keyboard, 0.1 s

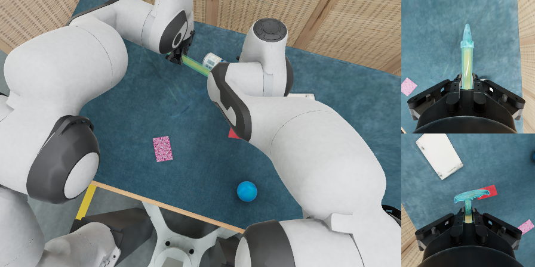R 141 792 330, 0 100 -1, -53 -1 -85, 16. L -64 793 460, 0 100 0, 53 0 85, 23. Camera 905, 0 97 23, 100 0 0

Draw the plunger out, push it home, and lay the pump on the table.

R> f1 x11 L> x23
